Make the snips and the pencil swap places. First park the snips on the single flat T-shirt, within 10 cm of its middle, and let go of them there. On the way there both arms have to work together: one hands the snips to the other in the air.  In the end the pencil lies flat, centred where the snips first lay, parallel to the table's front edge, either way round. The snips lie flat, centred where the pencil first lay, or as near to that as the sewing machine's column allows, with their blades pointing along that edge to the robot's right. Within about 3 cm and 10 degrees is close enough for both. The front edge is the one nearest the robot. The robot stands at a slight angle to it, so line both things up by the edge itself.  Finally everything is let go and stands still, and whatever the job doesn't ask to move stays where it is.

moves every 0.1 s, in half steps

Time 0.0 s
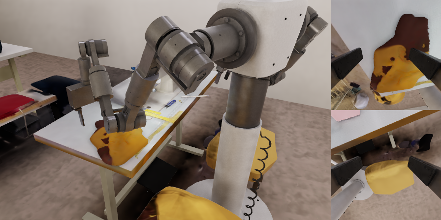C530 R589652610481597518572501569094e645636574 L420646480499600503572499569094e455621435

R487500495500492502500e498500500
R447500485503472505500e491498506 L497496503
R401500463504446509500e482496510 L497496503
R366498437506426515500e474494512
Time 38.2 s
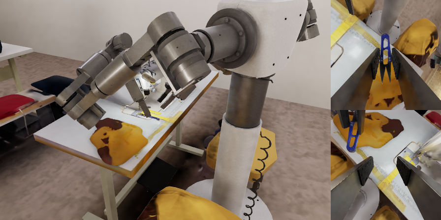C530 R494638501435575487472492596046e586613569 L482639481542589485515476404022e423592424

R491486436466516506500e492492502
R496488439470512503500e492492502
R500490447472510502500e494494501
R501490452474510502500e496496501
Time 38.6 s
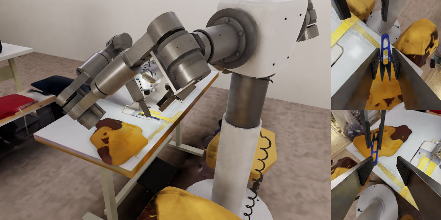C530 R494635491432570477480512597046e585612569 L482639481542589485515476404022e423592424

R503492460479508499500e494496499
R503494469484506500500e494496499
R501496477487504499500e498498500
R501500487494502499500e498498500
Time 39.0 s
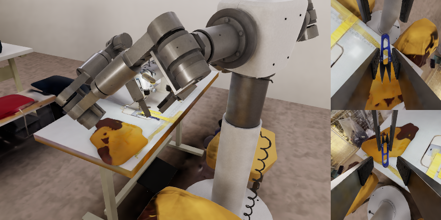C530 R494634484432568472484523596046e584611569 L482639481542589485515476404022e423592424

R501500494e498498500
hold
hold
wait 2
R484514493e498502492
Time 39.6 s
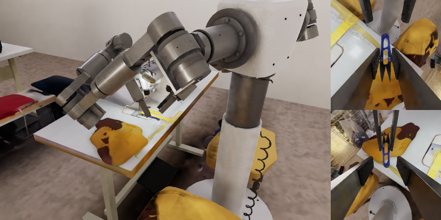C530 R494635484432567472484524596046e584611568 L482639481542589485515476404022e423592424

R455544482502496500500e493504479
R450550481e493506477
R479524490e497504488
R497504497
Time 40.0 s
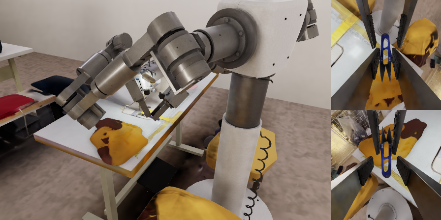C530 R487642481433568471482523596046e583612565 L482639481542589485515476404022e423592424

hold
hold
hold
R500500500500500502460
R500500500500500502460
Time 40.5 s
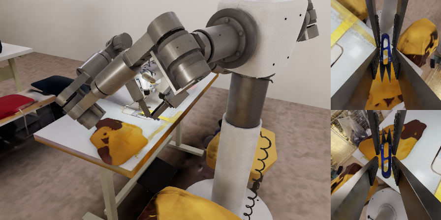C530 R487642481432568472482523596023e583612565 L482639481542589484515476404022e423592424

R500502500500500500474
R500500500500500500481
R500500500500500500481
R500500500500500500481
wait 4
L500500500500500500515
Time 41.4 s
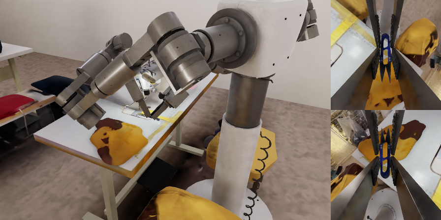C530 R486642481432567472482522596020e583612565 L482639481542589484515476404025e423591424

L500500500500500500515
L500500500500500500508
hold
hold
hold
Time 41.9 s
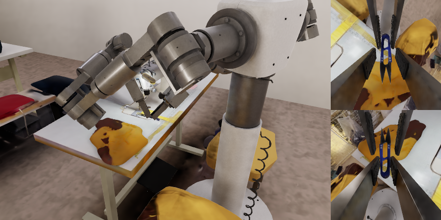C530 R486642481432568472482522596020e583612565 L482639481542589484515476404037e423591424

L500500500500500500509
L500500500500500500509
hold
hold
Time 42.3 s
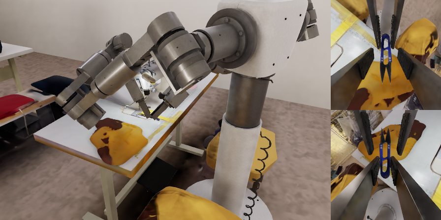C530 R486642481432568472482522596020e583612565 L482639481542589484515476404046e422591424

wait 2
L494478501
L488458503
L481434506e495476522
L476414510e492464528
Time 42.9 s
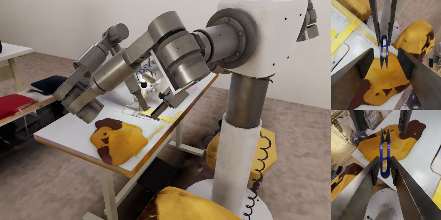C530 R486642481432568472482522596020e583612565 L478628482542589485515476404046e421587426

L487448507
L497488503
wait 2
R501502504500502498490e500500502
R500508518499508494490e501498504
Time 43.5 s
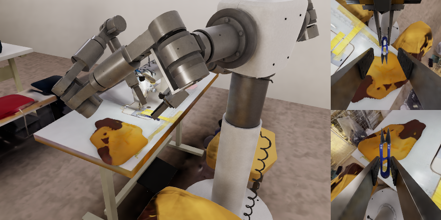C530 R487642482432568472484523596020e583612565 L477624483542590485515477404046e420584428

R502516536498516490490e502498508
R505522556494524485490e503496512
R506526572494532481490e501494514
R510528586495538479490e499492515
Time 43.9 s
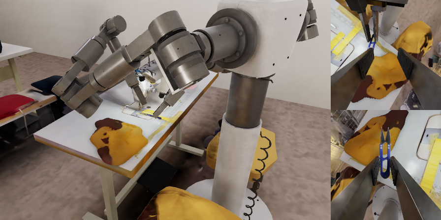C530 R488647494437576483507528596020e583611568 L477624483542590485515477404046e420584428

R518530596495544477490e500492516
R525530607494550475490e502492518
R532526614494556475490e501490520
R541522616494560475490e501488522
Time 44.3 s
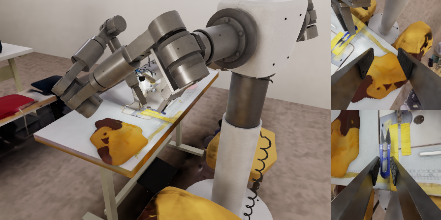C530 R495654518450587502550527582020e583609572 L477624483542590485515477404046e420584428

R550518618495564477490e503488524
R558512616497566478490e503488524
R563506613499566480490e503488524
R570498607500568482490e503488524
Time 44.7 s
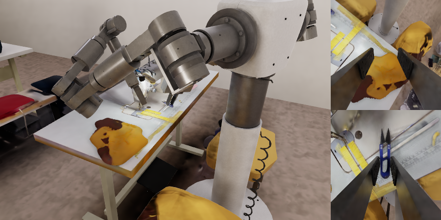C530 R508656543471594520588517545020e584606576 L477624483542590485515477404046e420584428

R574492600502566483490e503488524
R575488592505564485490e503488522
R574482581505562487490e503488520
R572478570506558488490e503488520
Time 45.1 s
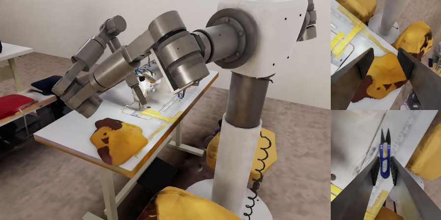C530 R524653562495595531600506498020e585604581 L477624483542590485515477404046e420584428

R567478558508552490490e502488518
R560478548508544490490e501490514
R552478539506538492490e503492512
R542480529507532494490e502494510
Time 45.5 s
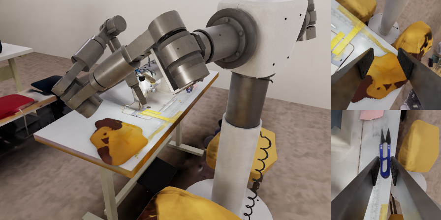C530 R537649572513593536594501465020e585602584 L477624483542590485515477404046e420584428

R530486522505522495490e502494508
R515492511503512497490e501496506
R505496505e500500502
hold
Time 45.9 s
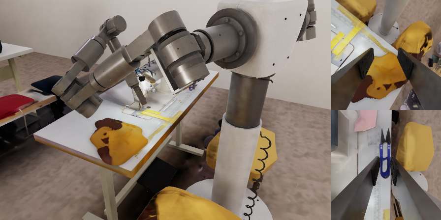C530 R540647574517592536590500457020e585601585 L477624483542590485515477404046e420584428

hold
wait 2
R500512500
R500524500
R500528500498498500490
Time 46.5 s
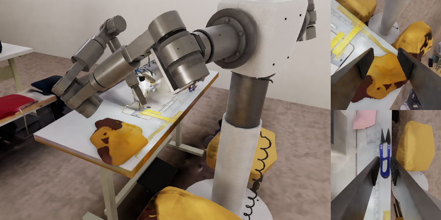C530 R539650574517592536591500457020e586603584 L477624483542590485515477404046e420584428

R500528500e517538476
R502528500e518542469
R503530495
R500528498
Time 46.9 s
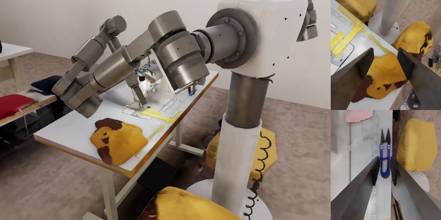C530 R540657574517592535591500458020e589610580 L477624483542590485515477404046e420584428

R500526500
R502520500e512524481
R500518500e511526477
R500522498
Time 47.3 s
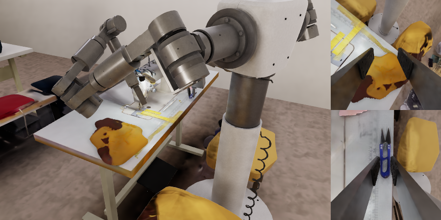C530 R540661574517592536591500458020e591613577 L477624483542590485515477404046e420584428

R500518498
R500514500
R500508500
Re504510491
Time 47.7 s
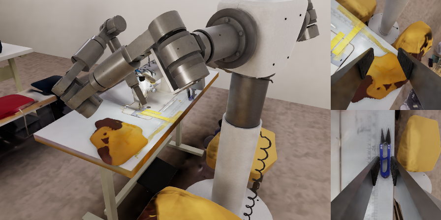C530 R540663574517592536591500458020e592614577 L477624483542590485515477404046e420584428

R500500500500500502514e504508491
R500500500500500502513
R500500500500500500505
hold
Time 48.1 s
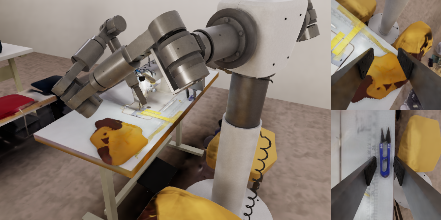C530 R540663574516592536591500458033e592615575 L477624483542590485515477404046e420584428

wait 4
R500492498
R497486495
R496476491
R495466487
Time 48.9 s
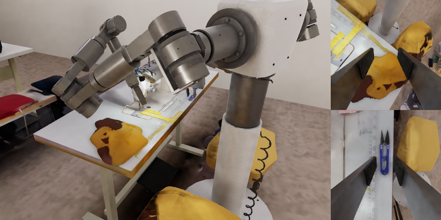C530 R539659573517592536591500458033e590613575 L477624483542590485515477404046e420584428

R494462491500500500508
R497460497500500500508e486490493
R500460500500500500511e488492493
R500460500500500500509
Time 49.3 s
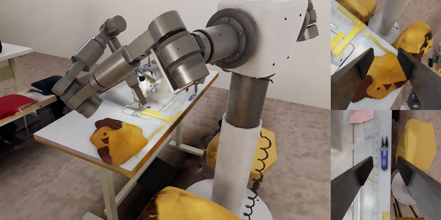C530 R539651572517592536591500458048e587611574 L477624483542590485515477404046e420584428

R500476500
R500494500
hold
hold
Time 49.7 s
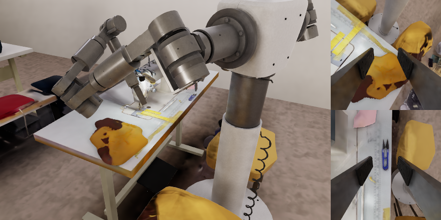C530 R539649572517592536591500457049e586610575 L477624483542590485515477404046e420584428

hold
hold
hold
hold
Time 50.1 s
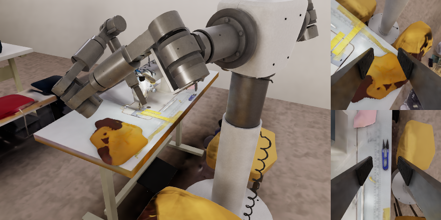C530 R539649572517592536591500458049e586610575 L477624483542590485515477404046e420584428

hold
hold
hold
hold
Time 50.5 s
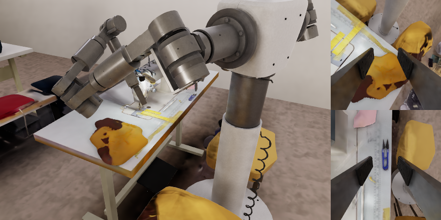C530 R539649572517592536591500458049e586610575 L477624483542590485515477404046e420584428

hold
hold
